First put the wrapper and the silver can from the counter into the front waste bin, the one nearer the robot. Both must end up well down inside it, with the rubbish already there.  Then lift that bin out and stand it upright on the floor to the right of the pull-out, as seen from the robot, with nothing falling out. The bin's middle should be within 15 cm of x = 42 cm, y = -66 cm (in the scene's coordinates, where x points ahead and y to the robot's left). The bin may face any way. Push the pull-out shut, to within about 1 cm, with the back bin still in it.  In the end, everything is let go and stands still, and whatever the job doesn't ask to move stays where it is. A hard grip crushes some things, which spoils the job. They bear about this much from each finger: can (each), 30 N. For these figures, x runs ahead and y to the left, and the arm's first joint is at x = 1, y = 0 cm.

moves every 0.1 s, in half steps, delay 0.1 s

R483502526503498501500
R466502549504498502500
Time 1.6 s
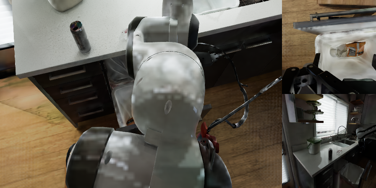C565 R536692349513596475402508482084e504584257

R467502551505498504500
R459504565506500503500
R456506576506500503500
R449506587507500505500
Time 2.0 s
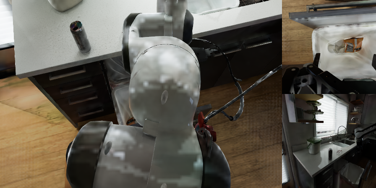C565 R530692356512597478402507480084e504584261

R443506593507500505500
R443506597507500505500
R445506596509500504500
R445506596509500504500
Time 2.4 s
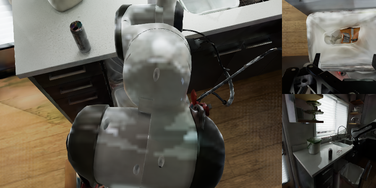C565 R522693368510598482403506478084e503584269

R445506596507502505500
R444506595507502505500
R443506597507502505500
R443508597507500505500
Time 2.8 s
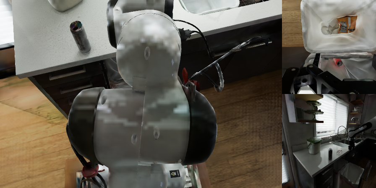C565 R514693381508599487403505477084e502585277

R443508597508500507500
R443508597508500507500
R443508597510500506500
R443508597509500504500
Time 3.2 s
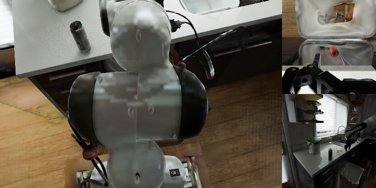C565 R506694393505599491403503475084e500587286

R441508598507500505500
R441508598507502505500
R444508595507502505500
R460508574505502504500
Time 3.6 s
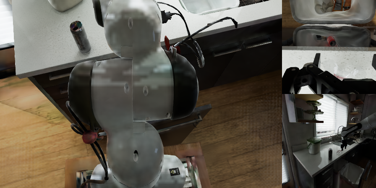C565 R497694405504600495404502474084e498590294

R464508565505502504500
R470506556505502504500
R470504552505502504500
R473504545505502504500
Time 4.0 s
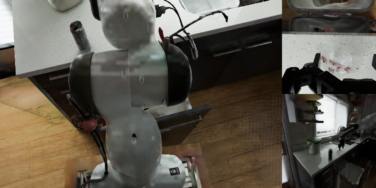C565 R493695413502600497404501473084e497593300

R475504540
R479504535
R481504532
R482504529502504503500
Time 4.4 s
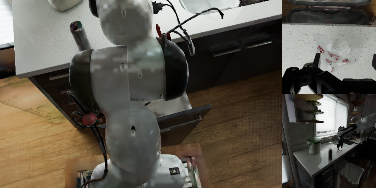C565 R491695417502600499404501472084e496594303

R481504527
R482504524
R486504520
R487504514
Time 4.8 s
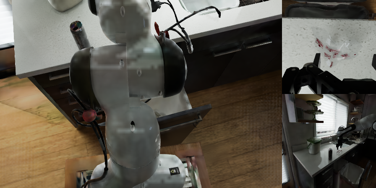C565 R489695420501600500404501472084e496596304

R492504509
R492502507
R491502505
R493502504
